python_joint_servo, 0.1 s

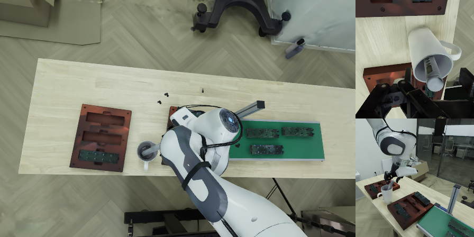R joints -10 18 15 -127 27 137 -98, 515 108 190, -12 38 -92, -98 13 18, 70. Camera 454 204 1004, 20 -18 -96, -3 -98 18
arm.servo_j([-0.180, 0.323, 0.254, -2.220, 0.469, 2.391, -1.708])
arm.gripper.move(0.070)

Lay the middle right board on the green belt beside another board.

arm.servo_j([-0.181, 0.315, 0.252, -2.229, 0.470, 2.391, -1.710])
